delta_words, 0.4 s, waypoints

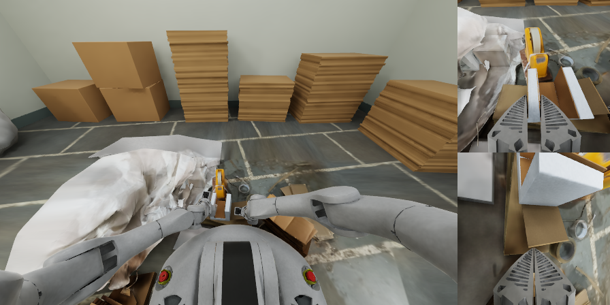R 129 886 444, 4 93 37, 12 -37 92, 0. L -109 833 491, 10 79 60, 99 -1 -15, 32. Base. Camera 976, 0 63 78, 100 0 0

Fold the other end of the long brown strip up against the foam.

R down 8 away 1 tipaway 0 L right 0 tipaway 0 close 5 B500500500
